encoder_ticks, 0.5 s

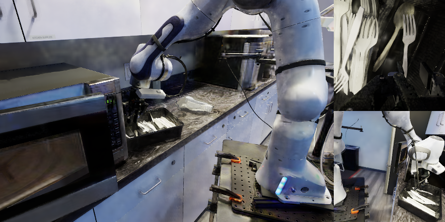R joints -22 19 11 -121 16 150 5, 614 -96 93, 21 17 -96, 49 83 25, 30. Camera 232 618 497, 26 -87 -41, -96 -28 -1
1797,2267,2170,666,2232,3753,2102,30

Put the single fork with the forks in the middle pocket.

1797,2275,2170,671,2233,3758,2100,30
